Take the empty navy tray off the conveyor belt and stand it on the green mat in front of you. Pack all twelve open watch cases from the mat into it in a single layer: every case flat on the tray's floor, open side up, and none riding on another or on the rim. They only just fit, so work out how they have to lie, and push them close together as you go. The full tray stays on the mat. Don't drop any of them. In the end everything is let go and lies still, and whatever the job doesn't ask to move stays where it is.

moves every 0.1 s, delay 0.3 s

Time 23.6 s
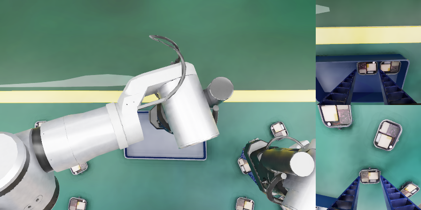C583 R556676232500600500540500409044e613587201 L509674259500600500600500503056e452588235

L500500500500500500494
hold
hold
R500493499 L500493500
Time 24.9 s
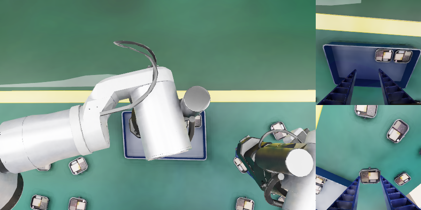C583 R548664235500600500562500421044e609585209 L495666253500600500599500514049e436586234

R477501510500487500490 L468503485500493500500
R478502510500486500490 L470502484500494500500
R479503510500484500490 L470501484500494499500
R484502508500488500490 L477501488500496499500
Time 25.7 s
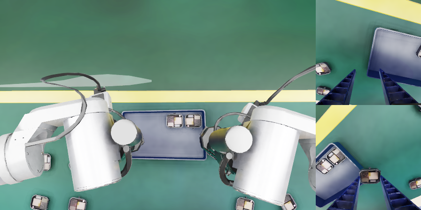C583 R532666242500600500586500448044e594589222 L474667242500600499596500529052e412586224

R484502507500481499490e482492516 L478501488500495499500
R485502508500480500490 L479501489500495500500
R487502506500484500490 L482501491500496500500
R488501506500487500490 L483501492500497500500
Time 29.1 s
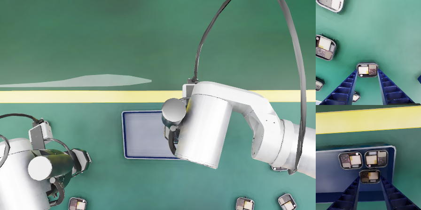C583 R518675250500600499600500500044e576589233 L446676229500600500587500549044e391581204

L500500500500500500489
hold
R499500500500500500492
R500500500500500500491
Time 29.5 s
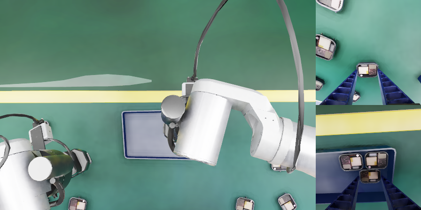C583 R518674251500600500600500501056e576589233 L446676229500600500587500549044e391581204

R500500500500500500495
hold
hold
R500492500 L500492500
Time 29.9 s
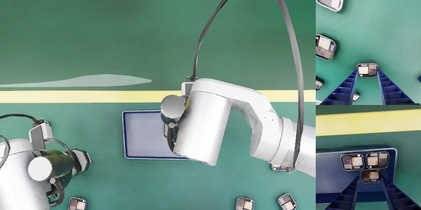C583 R518675251500600500600500501048e576588233 L446676229500600500587500549044e391581204

R500485500 L500485500
R503479495 L502475503501503500490
R509477488501502500500 L504469505501505500490
R515485480501503500500 L517477512501507499490
R519495474500502501500 L527489519501508499490
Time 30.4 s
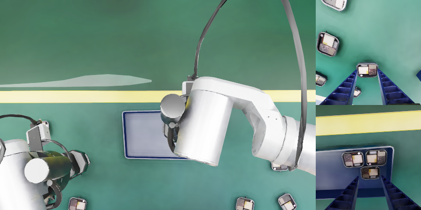C583 R518670250500600499600500500048e578587233 L446671228500600499588501548044e391579206

R522500470499502500500 L533494520500508499490
R514500480 L520496514500505500490
R514501480499501500500 L520499514501505500490
R519503476500503500500 L525502516500507501490
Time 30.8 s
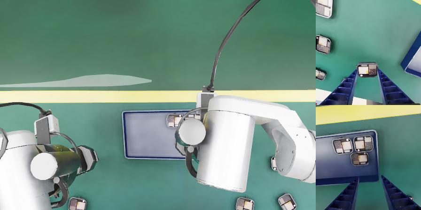C583 R526666242500600500600500495048e587585230 L456664234501600500592500538044e396579212

R519503474 L528502517500507500490e527515518
R517503473499502501505 L527502517500506500490e527513516
R519503473500503501505 L529502519500506500490
R514503479 L521500514501505500490
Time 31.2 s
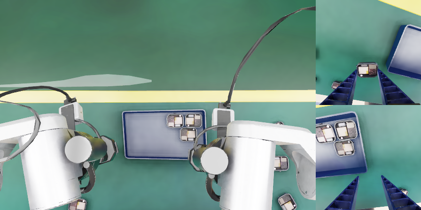C583 R533666233501600500600499492048e595585225 L465665239500600500595500530044e405584220

R512502480499501500500 L518501512501505501490
R515502478499502500500 L522502515500506501490
R518503474499502500500 L526501517500506500490
R516502477499502501500 L522501515500505500490
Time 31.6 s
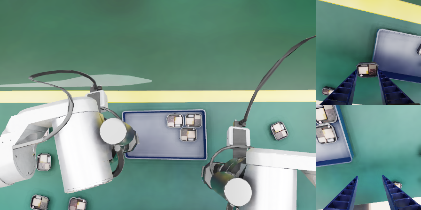C583 R539667226500600501599500488053e602584219 L475666245500600500598500522044e415587225

R514502479 L520502512500505500490
R513502481499502500500 L519501512500504500490
R511501481e511500484 L517501511500504500490
R510501483500501500500e510500484 L516501510500504500490
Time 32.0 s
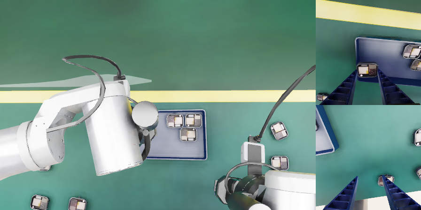C583 R546668218500600500599500485053e608582213 L484666251500600500599500514044e424588230

R508501486 L514501508500503500490
R507501488499501500500 L513500508500503500490
R505501490 L508500505
R504500492 L507500504
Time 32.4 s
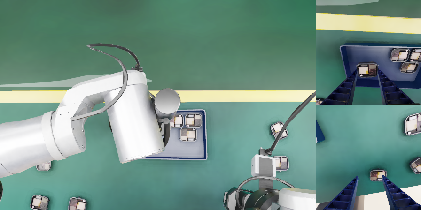C583 R551668212500600501599500483053e612581208 L491667255500600500600500508044e431588233

R503500492500501501500 L506500504500501500490
R504501492 L508500504
R502501494 L505500503500501500490
R502500494 L505500503500502500490
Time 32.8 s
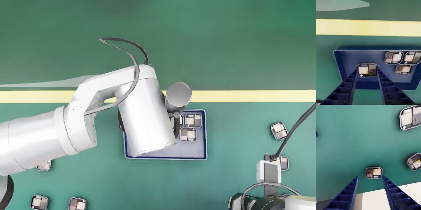C583 R553669209500600501598500482053e614580205 L494667257500600500600500506044e436587234

R503500493 L506499504
R503500492 L506499503
R501500495 L503500502
R500500497
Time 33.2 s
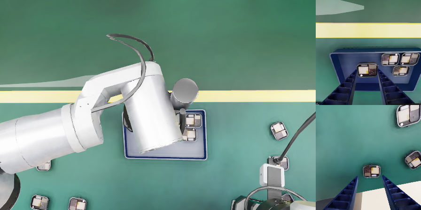C583 R554669208500600501598500481053e615579204 L496667258500600500600500504044e438587234

R500500497
R500500497
R500500498
R500500499
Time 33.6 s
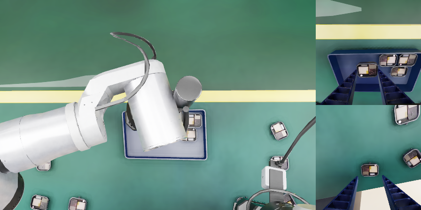C583 R554669207500600501598500481053e616579203 L496668258500600500600500504044e439587234

hold
R500507499 L500506500500501500490
R500514498 L500512500500502500490
R500516499 L499514500
R500514499 L498513500
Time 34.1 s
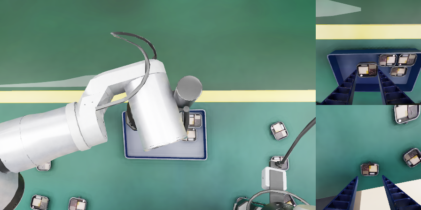C583 R554670207500600500598500482053e616579203 L497668258500600500600500503044e439588234

R500510500 L498510499
R500507500 L499508499
R500504501 L503504501
R500502500 L505502502
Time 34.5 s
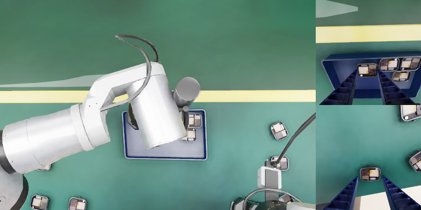C583 R554675206500600500598500482053e615582202 L496673258500600500600500502044e440589234

R500502500 L506500503
L505500503
R500501501500501500478 L503500502500500500507
R500500501500501500478 L502500501
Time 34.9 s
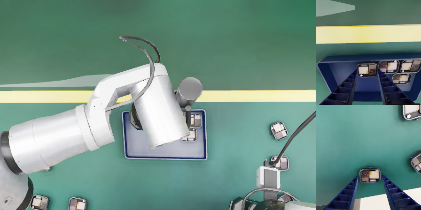C583 R554676206500600500598500482053e615582202 L498674259500600500600500502044e442590233

R500500501500500500487 L501499501
R500500501500500500488 L500499500
R500500501500500500488 L500499500500500499514
L500499500500500499506
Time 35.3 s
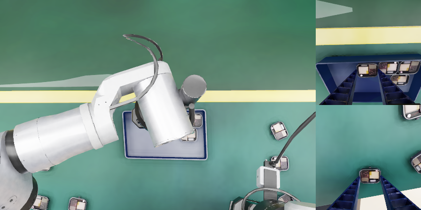C583 R554676206500600500598500481044e615582202 L499674259499600500600501502044e443589234

hold
hold
hold
hold
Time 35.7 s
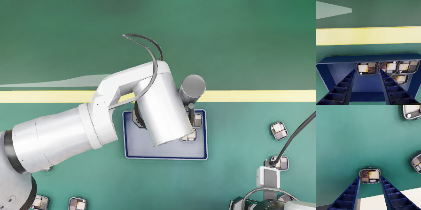C583 R554676206500600500598500481044e615582202 L499674259500600500600500502051e443589234

R500492500 L499493500
R500485500 L499485500
R498475508 L494480495
R497469516500498500490 L488479488501501500500
R486477520501497500490 L481488480500503500500
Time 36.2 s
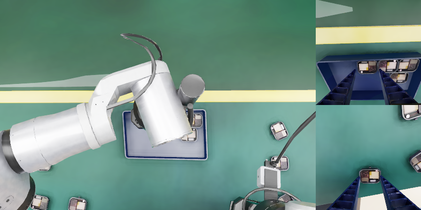C583 R554673206500600500598500481044e615581203 L499671259500600499600500502051e440589234

R477489517501496500490 L478496474500503500500
R472494513501497500490 L475500471500503501500
R483496510 L483500480
R483499513500498500490 L483501481500502500500
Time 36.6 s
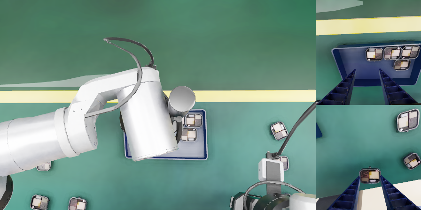C583 R548665213500600500599500485044e611581210 L490666251500600500600500500051e431587233

R480501519500497500490 L478502478500502500500
R475501524501497500490 L474503473499503500500
R484501516 L484502481
R484501515500498500490 L484502481500502500500
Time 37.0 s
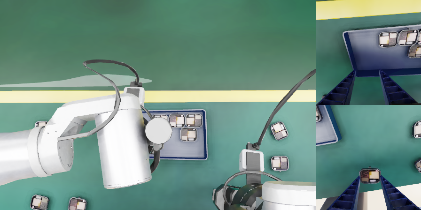C583 R540664218500600500599500488044e604585216 L483666243500600500600500497051e422587229

R481502518500497500490 L480502477
R479502520500497500490 L477503475500502500500
R479502520 L478502474500503500505
R478502521500498500490 L477502473500503500505
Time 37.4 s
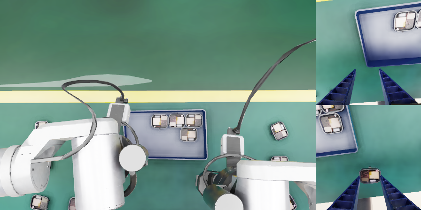C583 R531665226500600500600500492044e595588223 L474667234500600500600500494051e412587223

R485501515 L483502480
R485501514500498500490e483494513 L484502481499502500500
R481501517500497500490e478494515 L481502479
R480502519501497499490 L478502476500502501500
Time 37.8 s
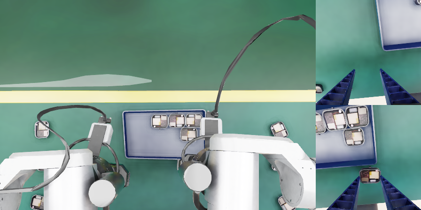C583 R524666232500600500600500495044e586589228 L467667225500600500600500491055e404585218

R483502516 L481502478500502500500
R485502513500498499490 L484502480500502500500
R487502513 L484502482
R488501511500498500490 L486501483499502500500
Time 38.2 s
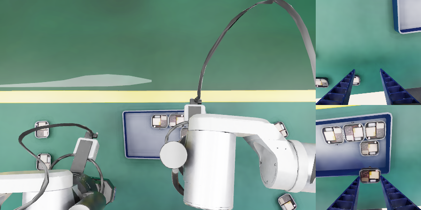C583 R515666240500600500600500499044e578588233 L458668216500600501599500488055e396582211

R488501511 L487501485
R489501510 L489501487
R490501508500499500490 L490501488500501500500
R494500505 L494501492
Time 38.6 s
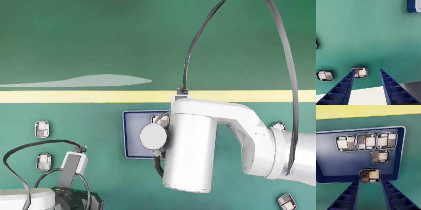C583 R511667244500600500600500501044e572587234 L453668211500600500599500486055e392580206

R495500504 L495501494
R496500504 L495501494
R495500504 L494501493500501500500
R496500503 L497500496
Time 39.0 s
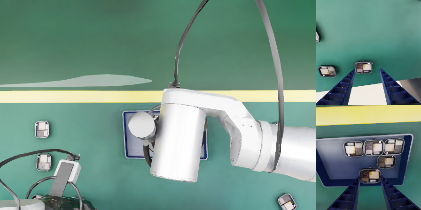C583 R508667247500600500600500502044e569587235 L450669208500600500599500485055e389578203

R496500503500499500490e496495503 L497500496
R495500503e495495504 L496501495
R497500503 L495501494
L497500497
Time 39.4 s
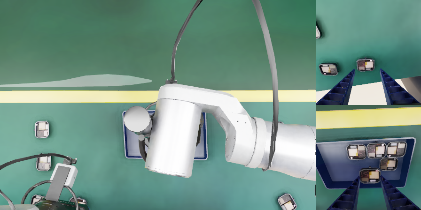C583 R506667249500600500600500502044e566587236 L448669206500600500599500485055e388576201

hold
hold
hold
R501503498 L499507499
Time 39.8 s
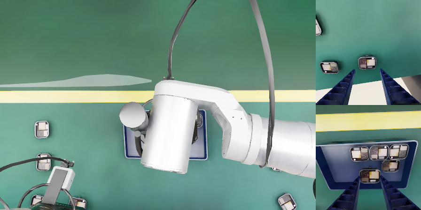C583 R505667249500600500600500503044e565586237 L447669205500600500599500485055e387576200

R502505497 L499514498
R502508498 L499516498
R502510499 L499514499
R502512500 L499510500
R501512499 L500507499
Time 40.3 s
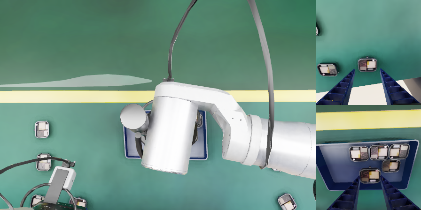C583 R505669249500600500600500503044e565586236 L447673204500600500599500484055e388577200

R500510499 L500504500
R501508499 L500503500
R504504502 L500501500500500500478
R506501505 L500501500500500500478
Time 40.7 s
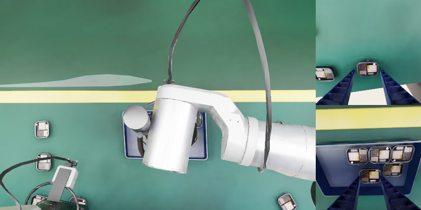C583 R505673249500600500600500503044e565588236 L447676204500600500599500484055e388579199

R509500505 L500500500500500500486
R509500503 L500500500500500500489
R507500501 L500500500500500500489
R506500501 L500500500500500500489
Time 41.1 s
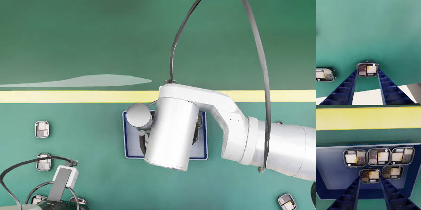C583 R507674250501600500600499503044e566588235 L447676204500600500599500485044e388579199

R506500501
R506500501
R504499501500500501506
R503499500
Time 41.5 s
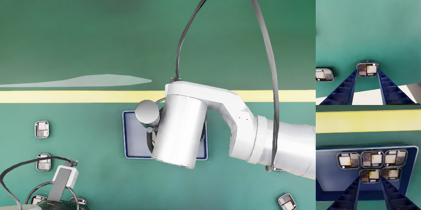C583 R510674250501600500600499503044e568588235 L447676204500600500599500485044e388579199

R501500500
R499500499
R499500500500500500514
R500499500
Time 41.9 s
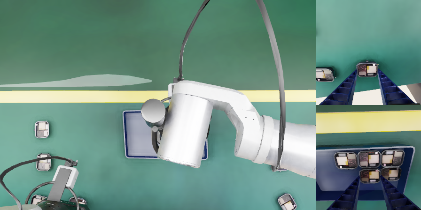C583 R511674250500600500600500503044e570588235 L447676204500600500599500485044e388579199

R501499500500500500496
R501499500500500500491
R500500500500500500495
R500500500
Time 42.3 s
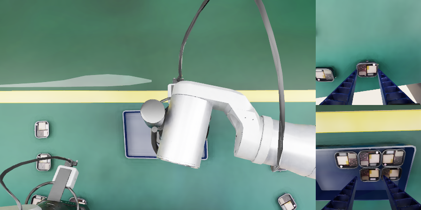C583 R511674250500600500600500504049e570588235 L447676204500600500599500485044e388579199

hold
R500492500 L500493500
R500485500 L500486500
R508480502500506500500 L501475510500499500490
R517479502500511500500 L503469519
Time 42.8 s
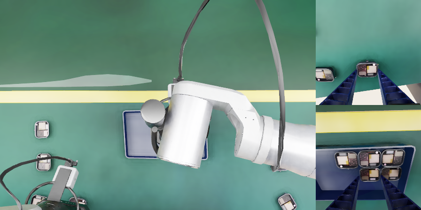C583 R511673250500600500600500504047e571587235 L447675204500600500599500484044e388578200

R528487503501512500500 L511477525502498500490
R532496501500512500500 L519489523502497500490
R535501500500512500500 L523494520
R521500500500508501500 L514496514500498500490
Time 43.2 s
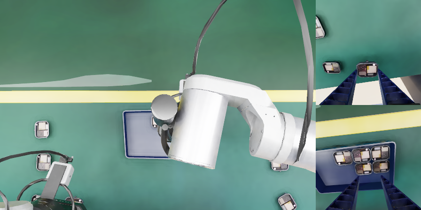C583 R518666251500600500600500491047e577584235 L448665209500600499599500486044e389575204

R521501500500508500505 L514499519
R526501501500511500505 L518502527501497500490
R535503502500513500500e527501482 L523502533502497500490e521516517
R520502500500508501500e517503487 L513501520e514511510
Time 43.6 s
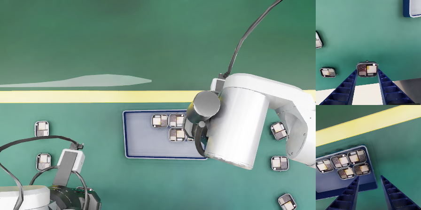C583 R529666251500600500597500477048e588583231 L456664215500600499599500489044e394579210

R520502500500510500500 L514501520500498500490
R526501501500513500500 L517501526500497500490
R528502501500512500500 L518500527
R526502501500514501500 L517501526500498500490
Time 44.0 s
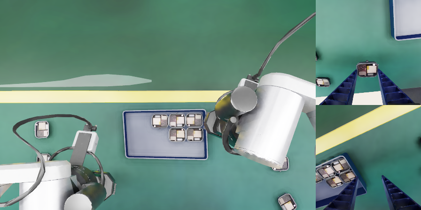C583 R539666252500600500593500463051e597582225 L462665224500600499600500492044e401583216

R529502501500518501500 L520502528500497501490
R521502501500512500500 L513501520
R517502500500512500500 L511500517500498500490
R521502501500517500500 L514501521
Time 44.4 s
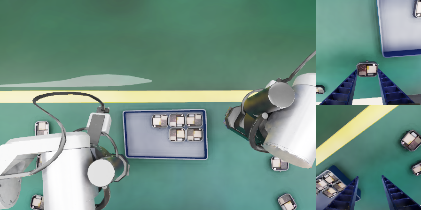C583 R552667253500600500582500443051e604580220 L471666235500600500600500496044e408585222

R527502501499519500500 L518501525501497500490
R524502501500519501500 L516501523500497500490
R522502502500515500500e510500486 L514500520
R520502501500511500500e507501488 L512500519501498500490
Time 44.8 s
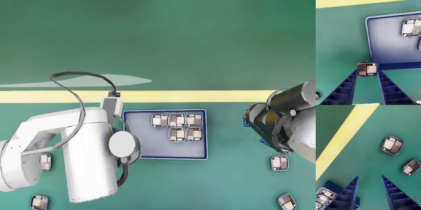C583 R560668253500600500568500427051e609578215 L476667243500600500600500498044e415586226

R517502501500509500500 L511500516
R517502501500508500500 L511500516500498500490
R514501501500507500500 L510500514
R513501501500507500500 L509500512
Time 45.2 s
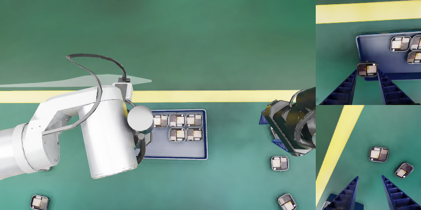C583 R569668254500600500555500416051e613577210 L481667250500600500600500500044e422587229

R508501501500505500500 L506500508
R507501501500504500500 L505499506500499499490
R507501501500504500500 L505499506
R508501500500504500500 L506499507
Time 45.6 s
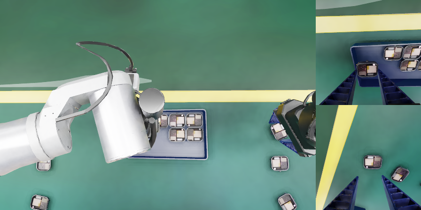C583 R573669254500600500547500412051e615576208 L484667254500600500600500501044e426587231

R507501500500504500500 L506499507500499500490
R508501501500504500500 L505499507
R506501501 L504499505
R504501501 L502499503
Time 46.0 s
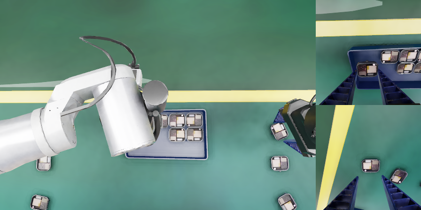C583 R576669254500600500543500410051e615575207 L486668256500600499600500502044e428587232

L502499501
L502499501
L502499501
hold
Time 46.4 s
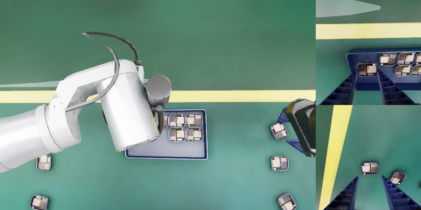C583 R577669254500600500542500409051e616575207 L486668258500600499600500503044e430587233

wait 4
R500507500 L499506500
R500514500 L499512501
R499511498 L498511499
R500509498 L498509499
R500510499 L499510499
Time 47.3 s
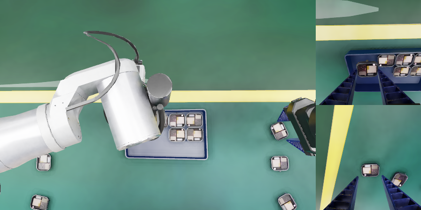C583 R578671255500600500541500409051e616576207 L487669258501600500600499503044e430587233

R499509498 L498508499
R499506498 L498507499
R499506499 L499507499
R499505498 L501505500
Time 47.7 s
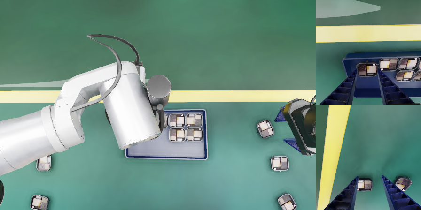C583 R578674255500600500541500409051e615578207 L487672258500600500600500503044e431589232

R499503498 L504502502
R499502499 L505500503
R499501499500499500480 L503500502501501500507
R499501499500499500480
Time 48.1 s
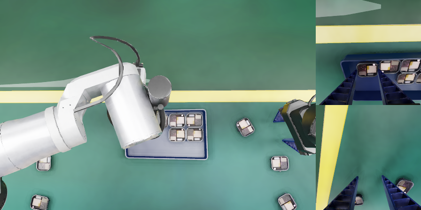C583 R578676255500600500541500409051e614579207 L488674258500600499600500503044e432589232

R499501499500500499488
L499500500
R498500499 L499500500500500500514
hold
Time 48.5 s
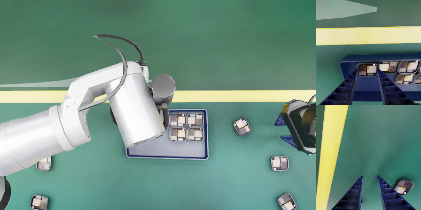C583 R578676255500600500541500409032e614579207 L489674259500600500600500502044e433589232

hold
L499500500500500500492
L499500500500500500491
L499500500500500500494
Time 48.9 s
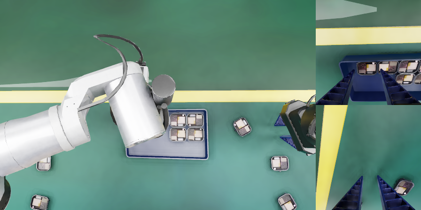C583 R578676254500600500541500409032e614579207 L489674259500600500600500502057e433589232

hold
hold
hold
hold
